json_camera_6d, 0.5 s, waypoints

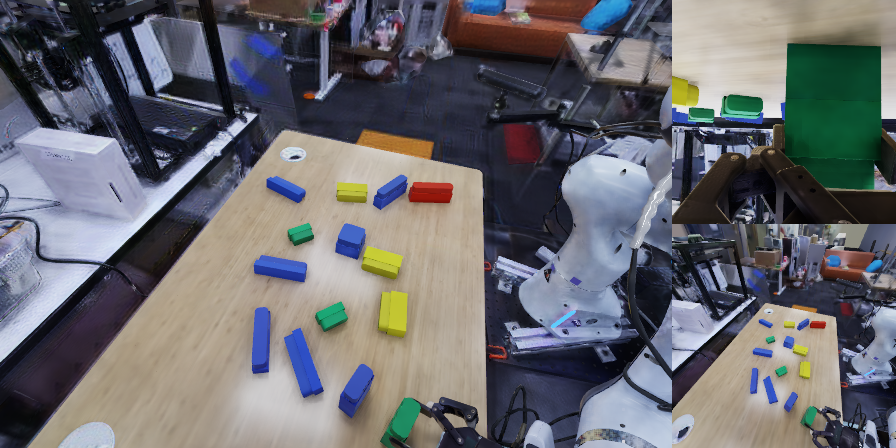R 116 332 548, -75 -11 65, -58 57 -58, 64. Camera 686, 5 -69 -72
{"arm": {"position": [0.116, 0.332, 0.548], "rotation": [0.310, 0.814, 0.492, -0.583, 0.571, -0.578], "gripper": 0.064}}

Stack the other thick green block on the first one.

{"arm": {"position": [0.115, 0.332, 0.547], "rotation": [0.309, 0.814, 0.492, -0.583, 0.571, -0.578], "gripper": 0.088}}
